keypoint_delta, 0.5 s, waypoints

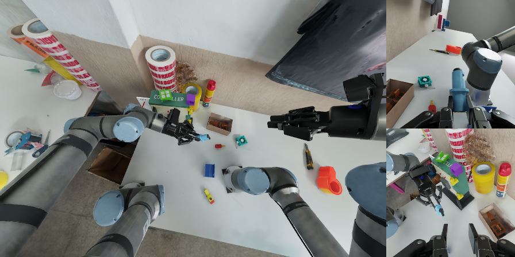R 279 308 159, -64 70 32, 65 26 71, 34. L 62 527 171, 92 33 -22, -16 -21 -97, 21. Camera 762, 7 92 38, 100 -7 0

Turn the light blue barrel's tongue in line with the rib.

R500500500497498497503501504 L605476505386587439407565381
